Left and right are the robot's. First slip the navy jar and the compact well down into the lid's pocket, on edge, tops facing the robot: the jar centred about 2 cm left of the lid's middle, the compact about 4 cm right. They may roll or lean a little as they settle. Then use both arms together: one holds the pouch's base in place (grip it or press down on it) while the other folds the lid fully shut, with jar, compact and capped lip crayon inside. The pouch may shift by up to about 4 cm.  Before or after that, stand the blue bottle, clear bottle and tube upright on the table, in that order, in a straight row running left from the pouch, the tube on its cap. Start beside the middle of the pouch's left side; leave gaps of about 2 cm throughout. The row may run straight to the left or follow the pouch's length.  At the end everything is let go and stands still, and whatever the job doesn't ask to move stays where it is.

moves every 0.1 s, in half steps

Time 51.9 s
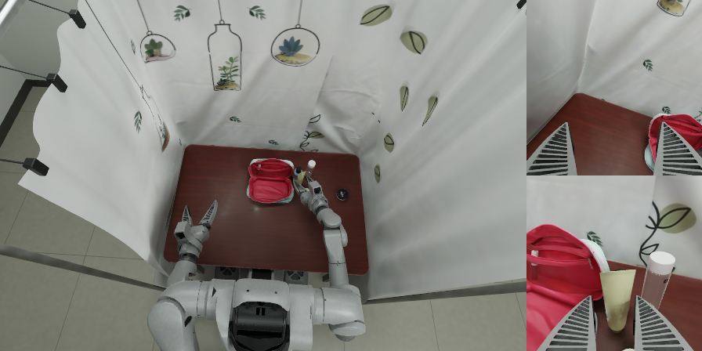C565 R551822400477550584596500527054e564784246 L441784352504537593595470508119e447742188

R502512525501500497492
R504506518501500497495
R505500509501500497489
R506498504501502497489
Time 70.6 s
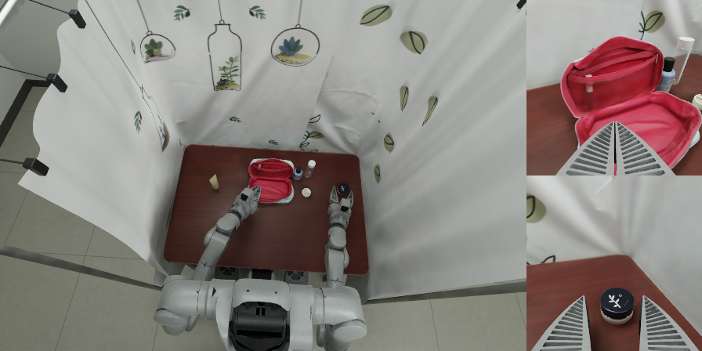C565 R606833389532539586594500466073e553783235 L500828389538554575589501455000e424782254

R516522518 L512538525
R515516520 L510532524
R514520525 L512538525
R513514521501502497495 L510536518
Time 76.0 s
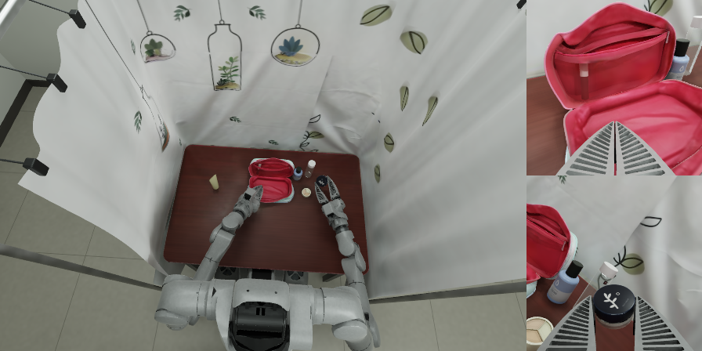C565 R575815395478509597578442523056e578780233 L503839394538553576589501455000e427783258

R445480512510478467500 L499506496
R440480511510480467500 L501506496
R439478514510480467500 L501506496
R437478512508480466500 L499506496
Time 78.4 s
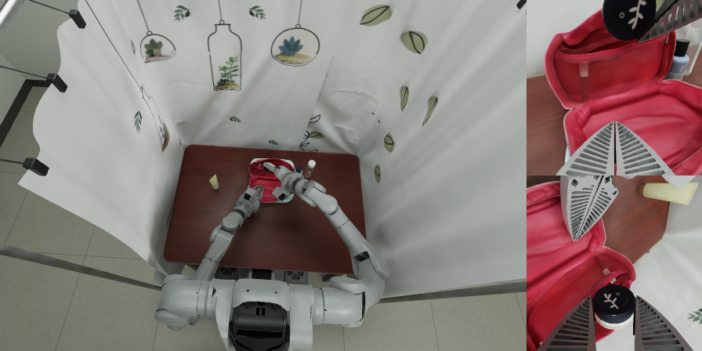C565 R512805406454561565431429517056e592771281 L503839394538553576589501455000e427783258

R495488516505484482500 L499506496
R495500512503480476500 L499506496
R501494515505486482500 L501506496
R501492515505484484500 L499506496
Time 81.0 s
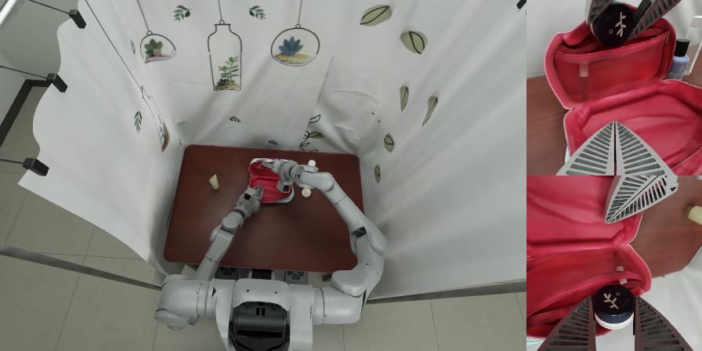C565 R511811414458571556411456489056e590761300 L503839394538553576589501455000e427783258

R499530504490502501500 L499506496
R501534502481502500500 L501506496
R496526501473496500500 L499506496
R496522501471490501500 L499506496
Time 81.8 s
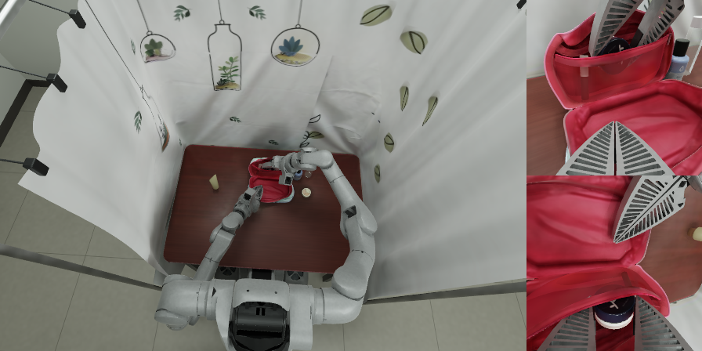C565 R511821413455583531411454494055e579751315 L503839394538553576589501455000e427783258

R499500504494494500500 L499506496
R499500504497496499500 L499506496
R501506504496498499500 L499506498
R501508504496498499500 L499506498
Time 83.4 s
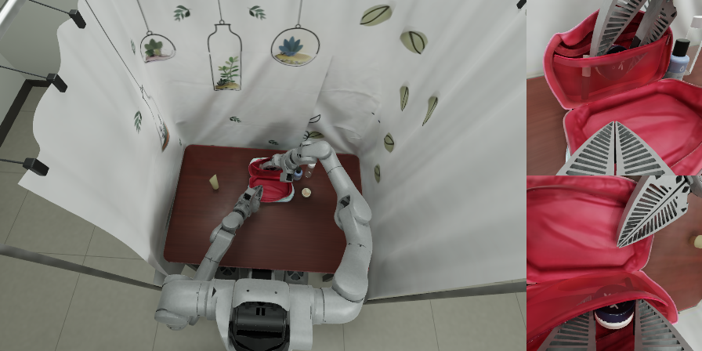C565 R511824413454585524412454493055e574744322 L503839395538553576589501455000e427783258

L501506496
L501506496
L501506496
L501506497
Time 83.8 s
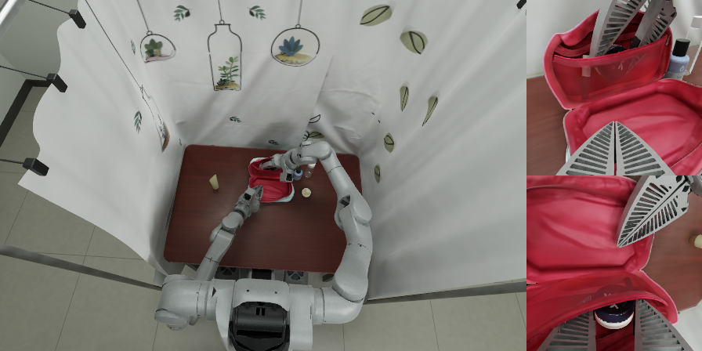C565 R511824413454585524412454493055e574744322 L503839395538553576589502455000e427783258

R500500500500498500514 L499506498
R500500500500498500510 L501506496
R502502499499500498506 L499506496
R506504500 L499506498
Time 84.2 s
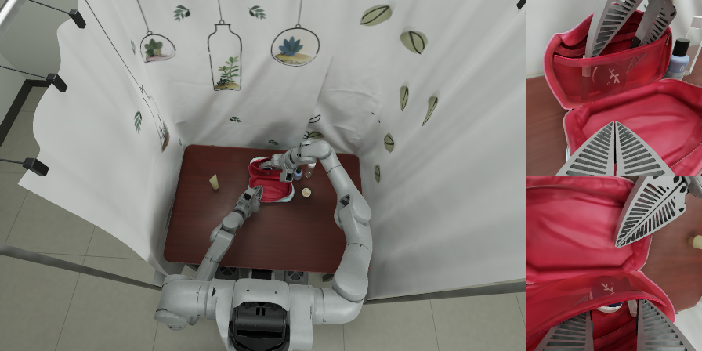C565 R511824413453585524412454493064e574744322 L503839395538553576589502455000e427783258

R504502501 L501506497
L501506496
R511478501 L499506496
R517456501 L499506496
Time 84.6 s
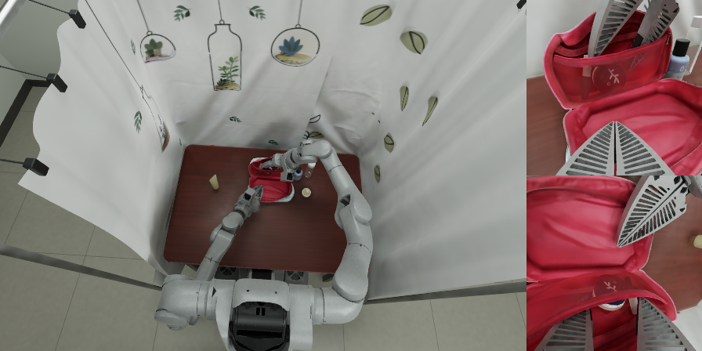C565 R512822413454586524411454493064e576743322 L503839395538553576589502455000e427783258

R525420488 L499506498
R531398473 L499506496
R520436477500514506500 L501506496
R503480489501528510500e558538452 L501506496
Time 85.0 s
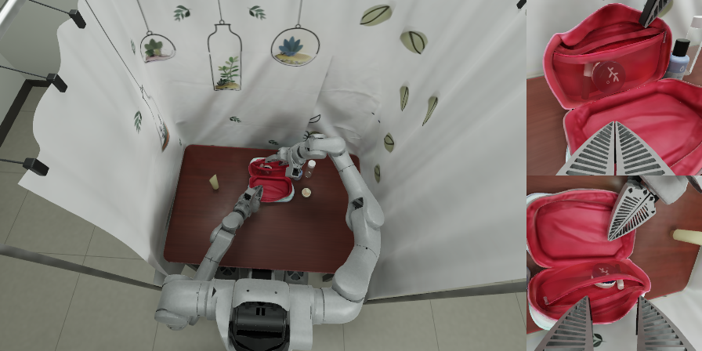C565 R516805411453584528412452499064e584743319 L503839395538553576589502455000e427783258

R489504491498536513500e546548447 L499506496
R485504494497536516500 L499506496
R478502497495536518500 L499506496
R475504494494534519500 L499506498
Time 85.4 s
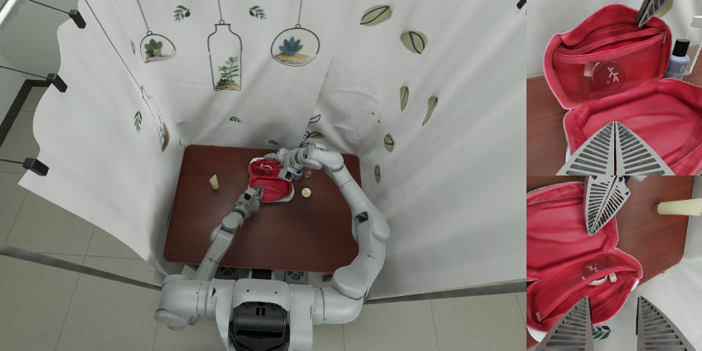C565 R513803413454579540420443521064e590752310 L503839395538553576589502455000e427783258

R473502494492534521500 L499506498
R475504494492534521500 L501506496
R476506491492532521500 L499506496
R478506490492532521500e505528465 L499506496
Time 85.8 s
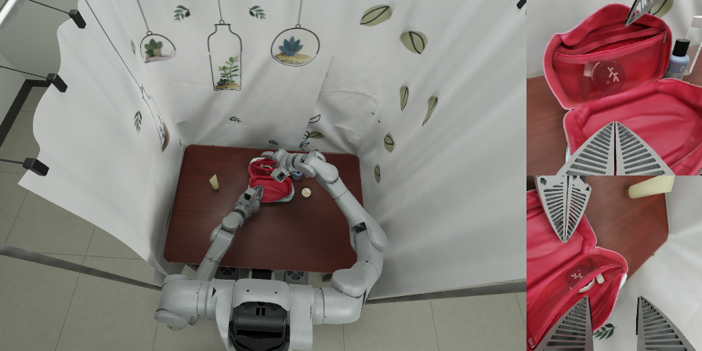C565 R510802414454574549437434540064e589759303 L503839395538553576589502455000e427783258

R484506489492532521500e507526464 L499506496
R488504489493532523500 L499506498
R491506486492532526500 L499506498
R494508483492532526500 L501506496
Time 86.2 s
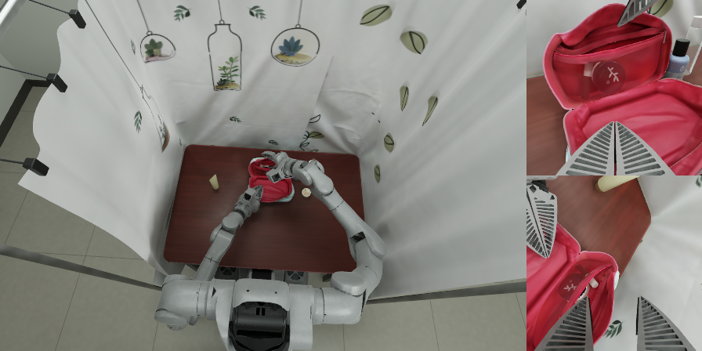C565 R509801413454569557459427555064e589765295 L503839395538553576589502455000e427783258

R500512479492532526500 L499506496
R503512478494530525500 L499506496
R510516474492530526500e499530446 L499506496
R515518470492530526500e500528443 L499506498
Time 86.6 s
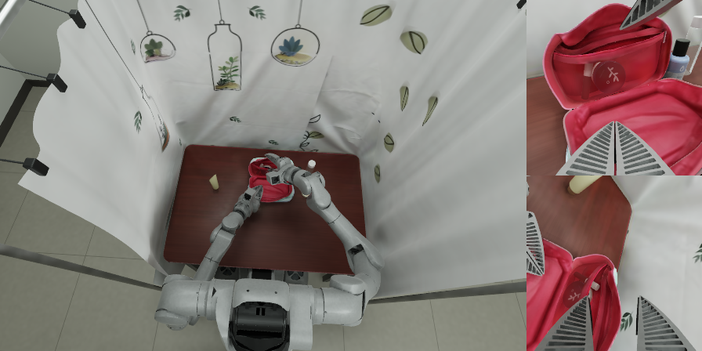C565 R511802411456563564486425564064e588771285 L503839395538553576589502455000e427783258

R523520467492530526500 L499506498
R526524462490528526500 L499506496
R528528457490528528500 L499506496
R532528456491528530500 L499506496
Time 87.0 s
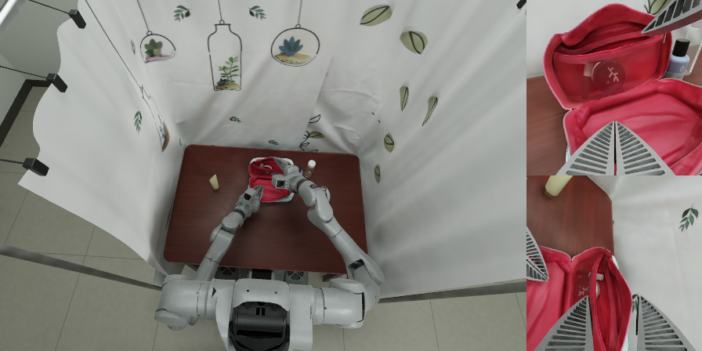C565 R518803406460558571514427567064e587776272 L503839395538553576589502455000e427783258

R536534450491526530500 L499506496
R542536448490526528500 L499506498
R543540446490524528500 L499506498
R544540448490522528500 L499506496
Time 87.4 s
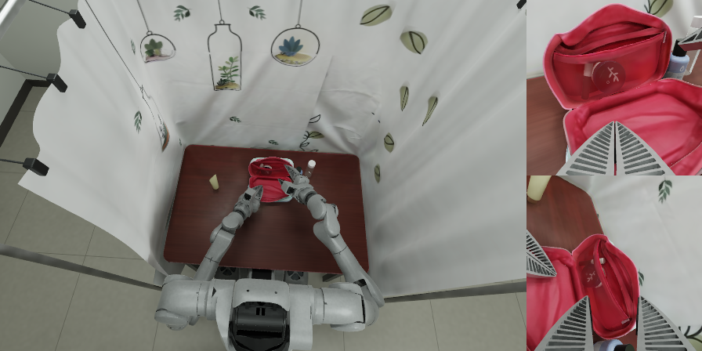C565 R529807399463553576540435565064e585780255 L503839395538553576589502455000e427783258

R544542448490520528500 L499506496
R540538449492518528500 L499506498
R541536451494518527500 L499506498
R541538451494518527500 L499506496
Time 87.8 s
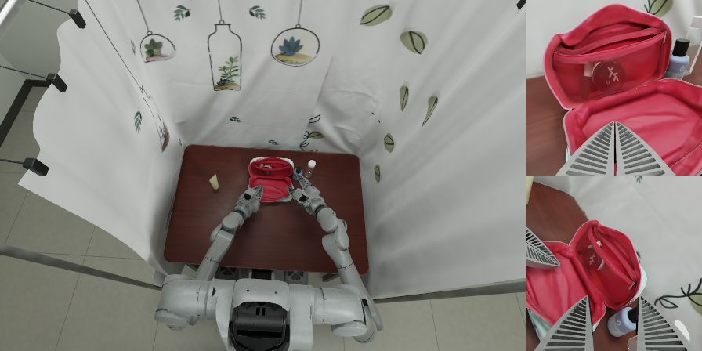C565 R541812392465549580560446559064e581780240 L503839395538553576589502455000e427783258

R543538452494516527500 L499506496
R545540456494516527500 L499506496
R545538458494516527500 L499506496
R548538459495518529500 L501506497
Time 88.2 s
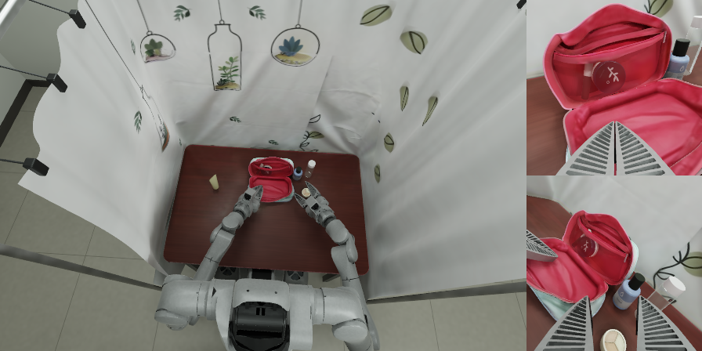C565 R551818385466545583575460553064e576779230 L503839395538553576589502455000e427783258

R545536464495516529500 L501506497
R536534469496514527500 L499506496
R528526476497512522500 L499506496
R521522481499510521500 L499506496
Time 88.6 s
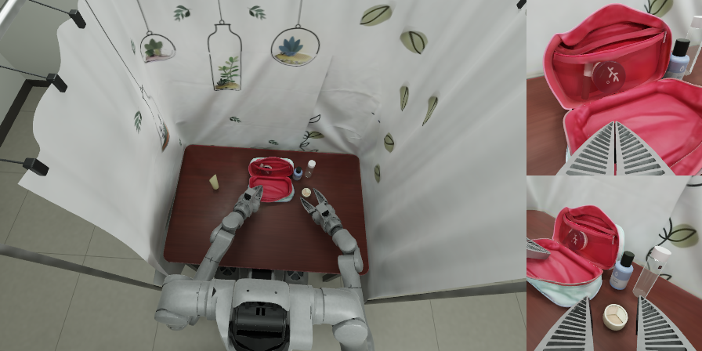C565 R559824380467541585585475546064e571779225 L503839395538553576589502455000e427783258

R518518486499508521500 L499506496
R515516489499508517500 L499506496
R512510492500506513500 L499506498
R508508493500504513500 L499506498
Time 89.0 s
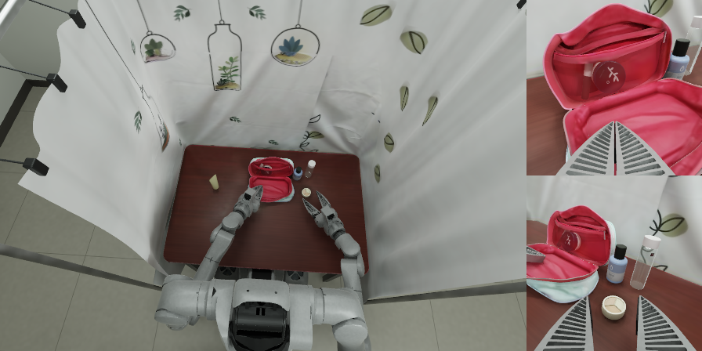C565 R563827378467538586589484542064e569779224 L503839395538553576589502455000e427783258

R504506494499504509500 L499506496
R503504497500504513500 L499506496
R504504499499506517500 L499504496
R506506500500508519500 L499506496
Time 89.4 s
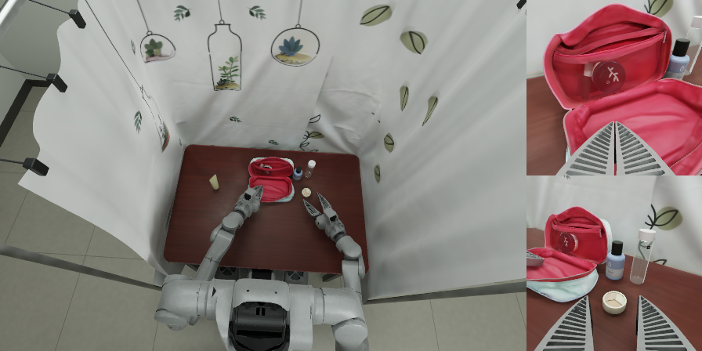C565 R564829377466537587592492539064e567779224 L503839395538553576589502455000e427783258

R505502503502508518500 L499506496
R503502501501506515500 L501506496
R501498502501502508500 L499506496
R501494502 L499506496
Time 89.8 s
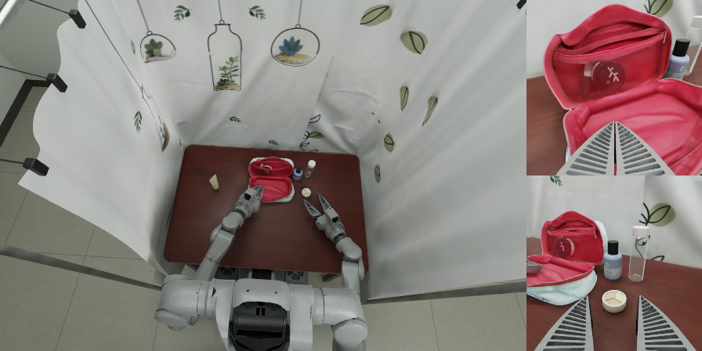C565 R564830377466534588593499537064e565780225 L503839395538553576589502455000e427783258

R501494502 L499506498
R501494502 L499506498
R501494502 L499506496
R501496502 L499506496
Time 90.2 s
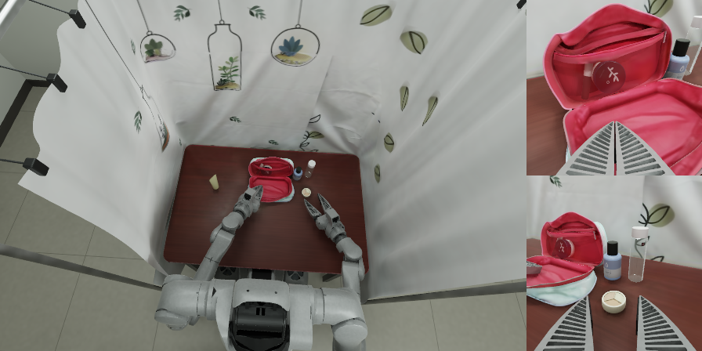C565 R565829378466534588593500536064e565780226 L503839395538553576589502455000e427783258

L499506496
L499506496
L499504498
L499506498
L499506496
L499506496
L499506496
R493514517 L499506496
R485528532 L499506496
R481534540 L499506498
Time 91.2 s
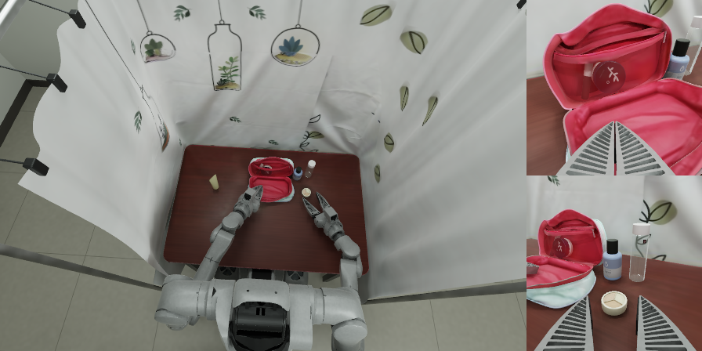C565 R563833381466533588593500536064e564781229 L503839395538553576589502455000e427783258

R485534538 L499506498
R486528534501500497495 L499506496
R488522529501500497495 L499506496
R492516520499500498489 L501506496
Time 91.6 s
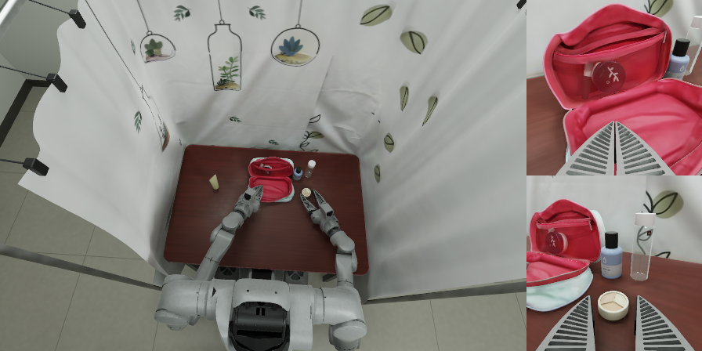C565 R561837387466533588593500536057e563783236 L503839395538553576589502455000e427783258

R493510511499500498489 L501506496
R495508504499500498489 L499506496
R496508501499500498489 L499506496
R496498499499500498489 L499506496
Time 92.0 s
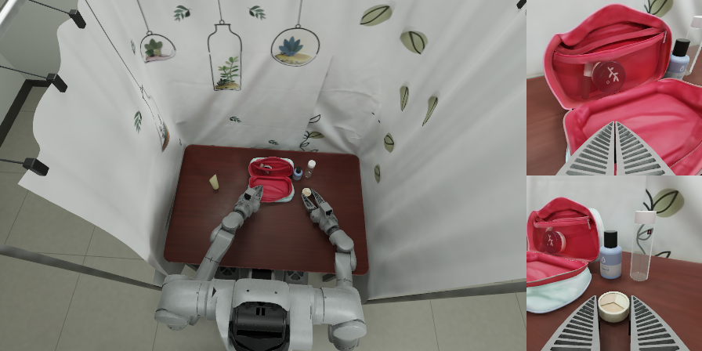C565 R561838389466533588593500536043e563783237 L503839395538553576589502455000e427783258

R496492499499498498489 L499506496
R489472499499498498495 L499506498
R483454499497500499495 L499506498
R466436505497500499495 L499506496
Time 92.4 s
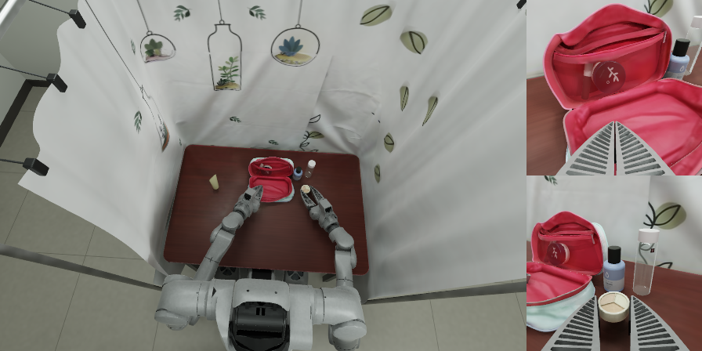C565 R558829390466533588593499536042e563783235 L503839395538553576589502455000e427783258

R451430510497500499505 L499506496
R463462504 L499506496
R489494497 L499506496
R498510494 L499506496
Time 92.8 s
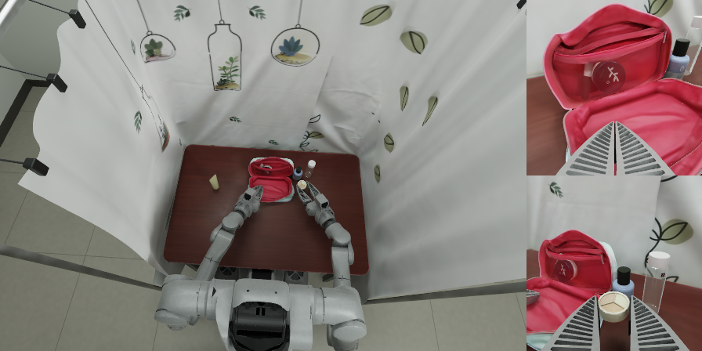C565 R553821391466533588593499536042e561783234 L503839395538553576589502455000e427783258

R498510494 L499506498
R498510494 L499506496
R499506496 L499506496
R499504498 L499506496
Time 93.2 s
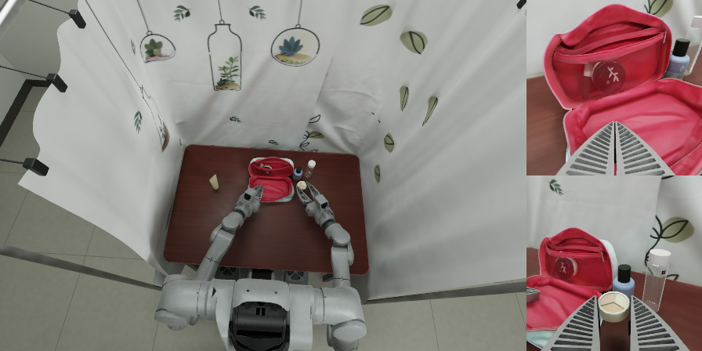C565 R553822391466534588593499536042e562783234 L503839395538553576589502455000e427783258

L499506496
L499506496
L499506498
L499506496
L499506496
L499506496
R496494501508488491500 L499506496
R494486502515476480500 L499506496
R490476509517472475500 L499506498
R488472514517472475500 L499506496
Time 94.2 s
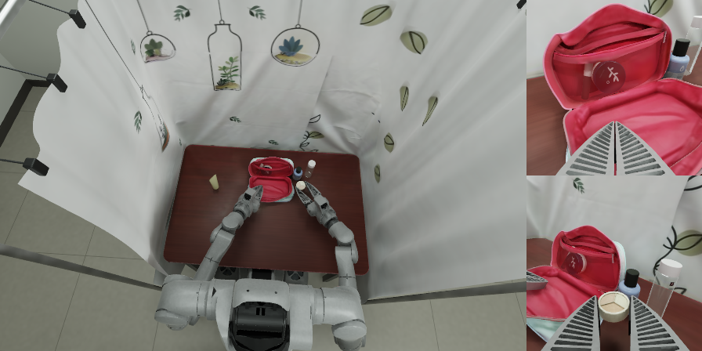C565 R551821391457532585586484549042e569782236 L503839395538553576589502455000e427783258

R480470517517470474500 L499506496
R479470519519470473500 L499506496
R476466523519472473500 L499506496
R472466524517472474500 L499506498
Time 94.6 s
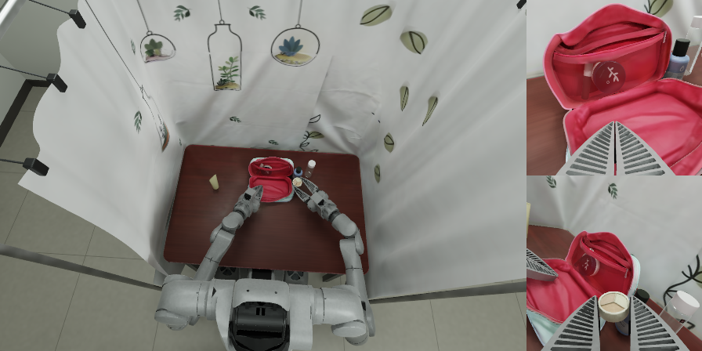C565 R545817393447532578570464562042e577782243 L503839395538553576589502455000e427783258

R469466527516472472500 L499506498
R469466529516472472500 L499506496
R470464531516474472500 L499506496
R468464531515474470500 L499506496
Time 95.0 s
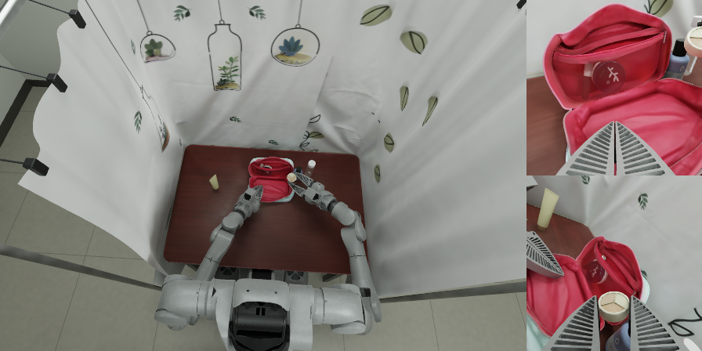C565 R538813397439536570548446569042e584780253 L503839395538553576589502455000e427783258

R466464532513474470500 L499506496
R469464533513474470500 L499506498
R471466533515474470500 L499506496
R471466533515474470500 L499506496
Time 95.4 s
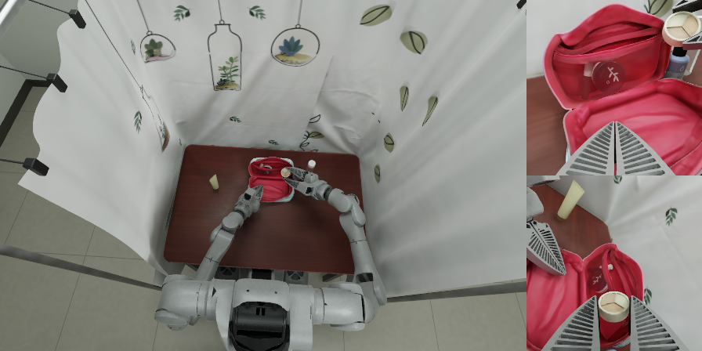C565 R530809402435544562522433571042e588777265 L503839395538553576589502455000e427783258

R472468530513474470500 L499506496
R475468531513474468500 L499506496
R476470531513476468500 L499506496
R478468530513476468500 L499506498
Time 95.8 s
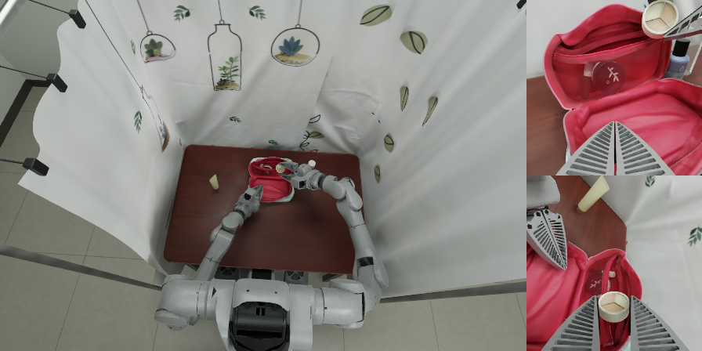C565 R524807405436555554494426567042e590773278 L503839395538553576589502455000e427783258

R481472525511476469500 L499506498
R483472526511476469500 L499506496
R487474523510476467500 L499506496
R488474523512476467500 L499506496
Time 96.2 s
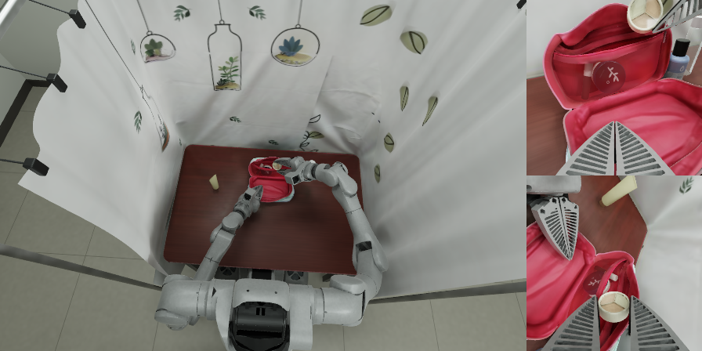C565 R520805408441566546466428560042e590767291 L503839395538553576589502455000e427783258

R490476520511476469500 L499506496
R491478518511476469500e511452560 L499506496
R493480517510476467500e512448557 L499506498
R505476522510478467500 L499506496
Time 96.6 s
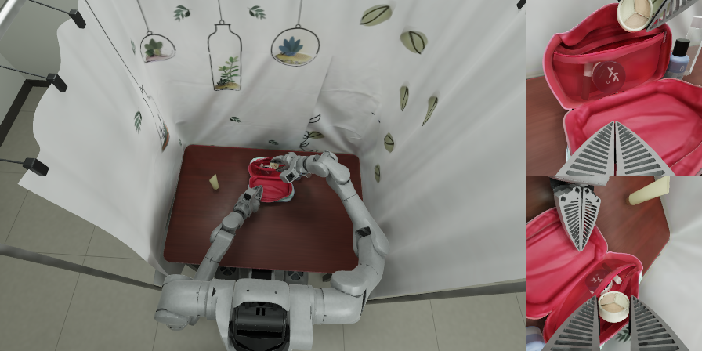C565 R518805409450576540441436548042e591759301 L503839395538553576589502455000e427783258

R504478518510478467500 L499506496
R500482513510476467500 L499506496
R499484511508476468500e501448548 L499506496
R501486510508478468500e505442547 L499504498
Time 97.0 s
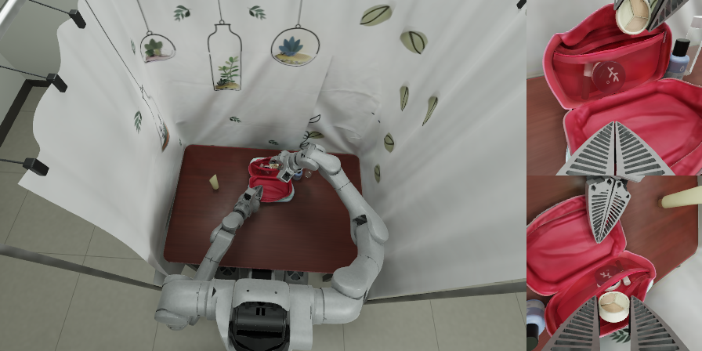C565 R518807409463585536420450534042e589752310 L503839395538553576589502455000e427783258

R508476518510478467500 L499506498
R507482515510478467500 L499506496
R501488510508476468500 L499506496
R502492508508476468500e491448537 L499506496
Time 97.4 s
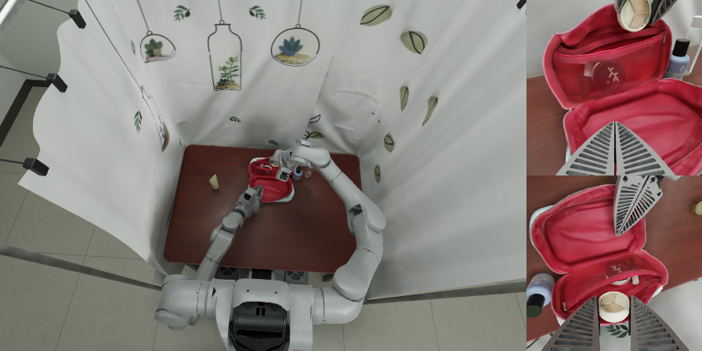C565 R519807410478591536406470518042e586745317 L503839395538553576589502455000e427783258

R503490510508476466500e493442538 L499506496
R506476519510478467500 L499506496
R502482518511476469500 L499506496
R500494513508476468500 L499504498
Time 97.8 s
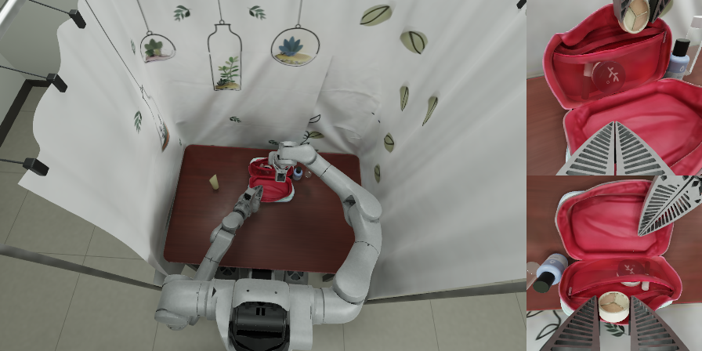C565 R521808411493592538400492501042e583737322 L503839395538553576589502455000e427783258

R501492508504486480500e486464521 L501506497
R496488506503496495500e502470512 L499506496
R499480511 L499506496
R499490504 L499506496
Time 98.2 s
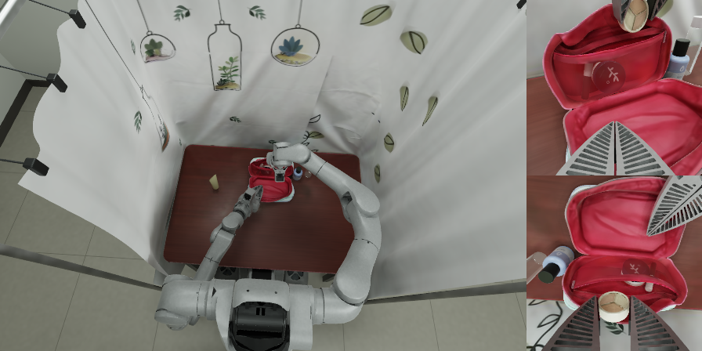C565 R521807412497592540400498497042e581734325 L503839395538553576589502455000e427783258

R498494501 L499506496
R498494501 L499506496
R498496501 L499506496
L499506496
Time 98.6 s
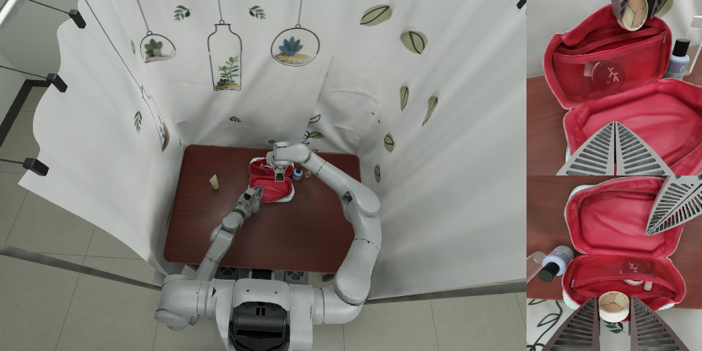C565 R521806412497592540400498497042e581734325 L503839395538553576589502455000e427783258

L499506496
L499506496
L499504496
L499506496
L499506496
R501512504 L499506496
R501522508502498499500 L499506496
R502530508 L499506496
R501538504e510492499 L499504496
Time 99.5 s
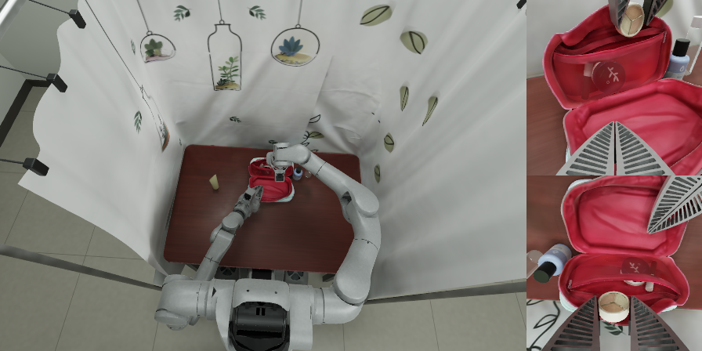C565 R521811413496592540400498496042e581734325 L503839395538553576589502455000e427783258

R503540501497500499500e502484506 L499506496
R501520510496502501500 L499506496
R506522506490498501500 L499506496
R512526498485494499500 L499506496
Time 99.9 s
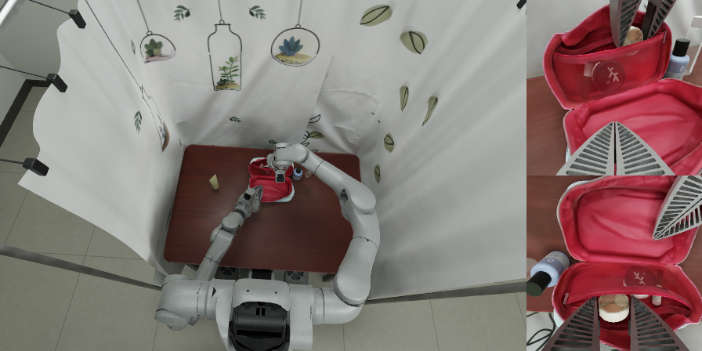C565 R522817414496594535400497496042e579732326 L503839395538553576589502455000e427783258

R512516498489496499500 L499506496
R510512499493496498500e492482509 L499506496
R512514498495496497500e496484508 L499506496
R509504503 L499506496
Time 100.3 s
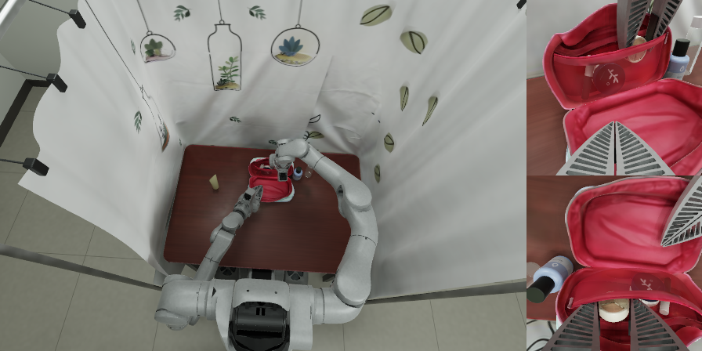C565 R524820413496595530400498494042e577729327 L503839395538553576589502455000e427783258

R508508499496498501500 L499506496
R508508499 L499506496
R508508499 L499506496
R508510499 L499506496
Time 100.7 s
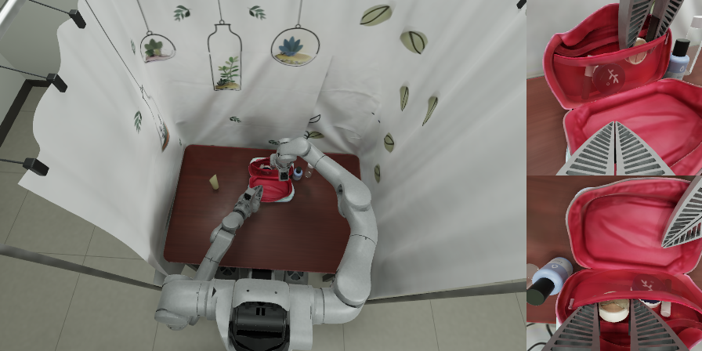C565 R525821413494596528400496494042e576729328 L503839395538553576589502455000e427783258

R508512499499498496500 L499506496
R511514501 L499506496
R508510499 L499506496
R506506500 L499506496
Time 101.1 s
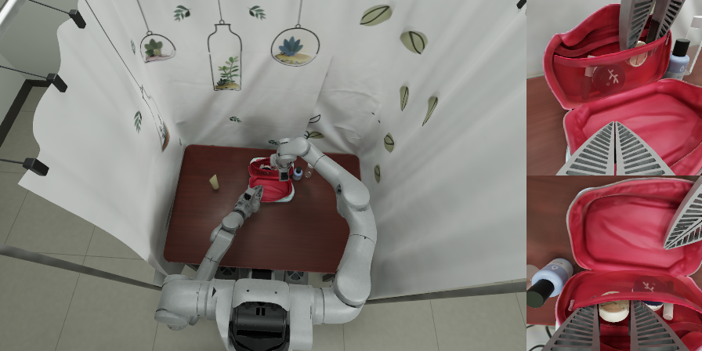C565 R525822413495596528400497493042e576729328 L503839395538553576589502455000e427783258

R506506500 L499506496
R506506500 L499506496
R506506500 L499506496
R506506500 L499506496
R506506500 L499506496
R506506500 L499506496
R506506500 L499506496
R506506500 L499506496
R506506500 L499506496
R506504500 L499506496
R506504500 L499506496
R506506500 L499506496
R506506500499500498514 L499506496
R506504500499500498510 L499506496
R508504499499500498506 L499506496
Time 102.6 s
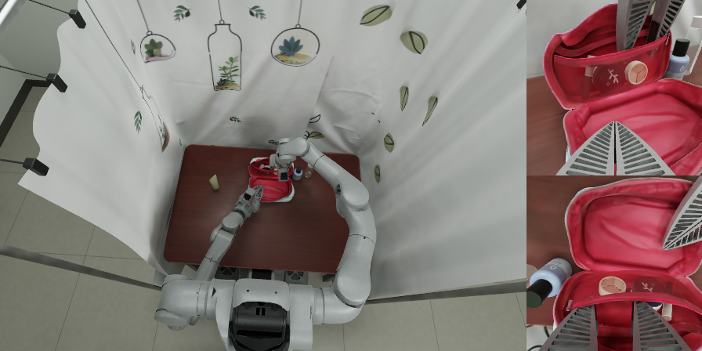C565 R524823413495596528400497493050e575729328 L503839395538553576589502455000e427783258

R511504501 L499506496
R511504501 L499506496
R509504501 L499506496
R508480498 L499506496
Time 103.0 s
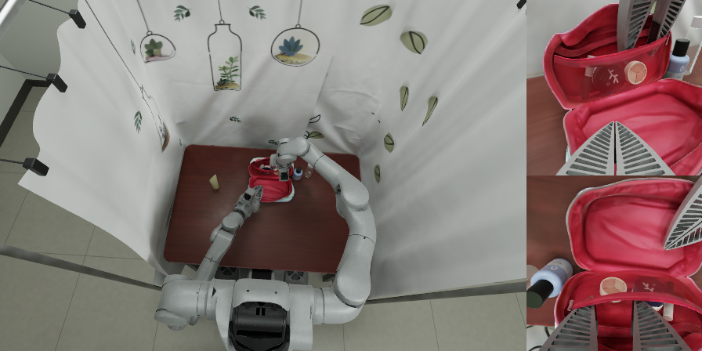C565 R526822413495596527400497493050e576729328 L503839395538553576589502455000e427783258

R509456495 L499506496
R499416485 L499506496
R497388478 L499506496
R498422488 L499506496
